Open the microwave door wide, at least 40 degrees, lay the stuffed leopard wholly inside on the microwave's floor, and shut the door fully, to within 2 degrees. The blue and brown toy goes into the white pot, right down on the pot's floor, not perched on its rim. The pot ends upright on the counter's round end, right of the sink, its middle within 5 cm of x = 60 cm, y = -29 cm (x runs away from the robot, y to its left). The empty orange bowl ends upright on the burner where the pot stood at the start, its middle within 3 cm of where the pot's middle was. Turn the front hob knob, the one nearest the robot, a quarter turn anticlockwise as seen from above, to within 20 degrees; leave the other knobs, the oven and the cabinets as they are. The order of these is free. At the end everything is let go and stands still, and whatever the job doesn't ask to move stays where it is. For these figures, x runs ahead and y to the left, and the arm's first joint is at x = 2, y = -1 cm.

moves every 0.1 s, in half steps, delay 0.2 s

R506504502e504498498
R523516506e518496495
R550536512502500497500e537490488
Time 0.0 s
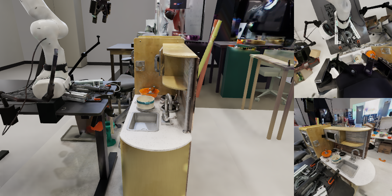C520 R439503526477597511534497594088e341431551

R584562522503502495500e563486482
R611588536504504493500e589482478
R630616546506508494500e613482475
R641638556507510493500e634486476
R645660561506514494500e652494481
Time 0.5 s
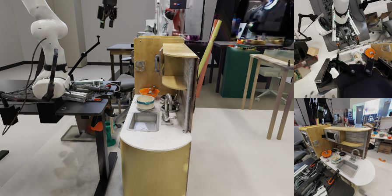C520 R451511528480597512533495594088e349429549

R643678567504516493500e664504489
R635692568502518494500e671516499
R623704568500520493500e675530509
R607710567496522492500e672544519
R589712562493524493500e666556529
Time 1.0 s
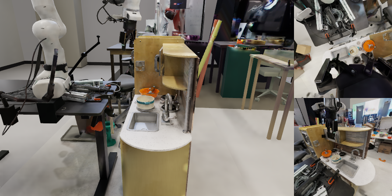C520 R476542540487598515538491592088e376429547

R571710552488524492500e655566541
R553700540487522491500e643574550
R538686526485520490500e626578553
R524666514484520492500e609578553
R516644506484518492500e589574550
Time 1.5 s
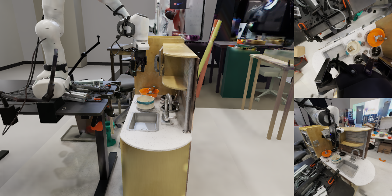C520 R490581551493599510548494587088e404439553

R512616501487514491500e571566545
R512588496488512492500e554554538
R513556494493510493500e534538528
R515526496494508494500e518522517
R517506497498506496500
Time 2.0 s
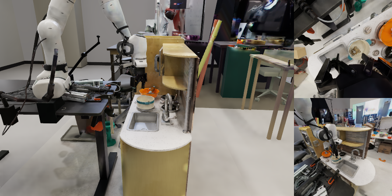C520 R490606553498600502554500584088e419451560

R514496497
R513494499
R508494498
R507496500
R504496501
